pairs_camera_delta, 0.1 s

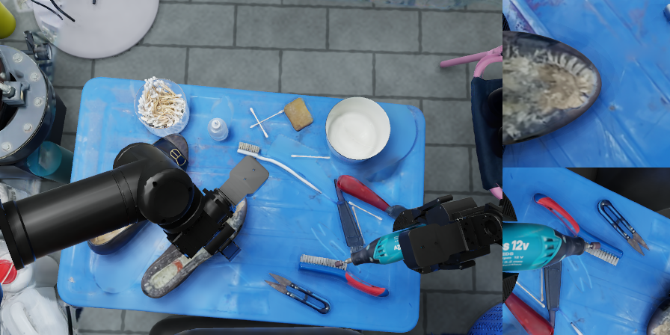R 243 118 946, -34 25 90, -28 -95 16, 45. L -72 113 1081, 0 17 99, 72 68 -12, 79. Camera 1089, 0 -17 -98

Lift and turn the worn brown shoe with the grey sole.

R: position x=+0 y=+0 z=+0 grip=-45 | L: position x=+0 y=+0 z=+0 rotation rx=-0.1 ry=-0.1 rz=+0.0 grip=-41
